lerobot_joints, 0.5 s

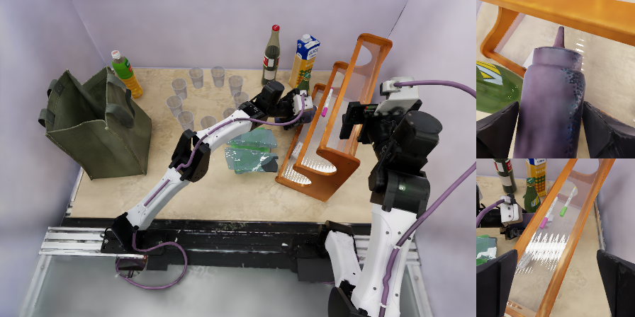R joints -15 43 68 -38 -13 -8, 254 -336 369, 97 -3 -24, 0 -100 9, 90. L joints -45 161 147 -10 25 30, 472 -249 87, 28 -89 -37, -94 -16 -31, 71. Camera -144 -34 890, 46 1 -89, 2 -100 0
{"right_j1.pos": -14.6, "right_j2.pos": 43.0, "right_j3.pos": 68.1, "right_j4.pos": -38.2, "right_j5.pos": -12.7, "right_j6.pos": -8.2, "right_grip.pos": 100, "left_j1.pos": -44.8, "left_j2.pos": 160.5, "left_j3.pos": 147.4, "left_j4.pos": -10.2, "left_j5.pos": 25.2, "left_j6.pos": 30.4, "left_grip.pos": 79}

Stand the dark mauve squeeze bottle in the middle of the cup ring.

{"right_j1.pos": -14.6, "right_j2.pos": 43.0, "right_j3.pos": 68.1, "right_j4.pos": -38.2, "right_j5.pos": -12.7, "right_j6.pos": -8.2, "right_grip.pos": 100, "left_j1.pos": -44.8, "left_j2.pos": 161.2, "left_j3.pos": 148.6, "left_j4.pos": -11.5, "left_j5.pos": 25.1, "left_j6.pos": 30.6, "left_grip.pos": 33}
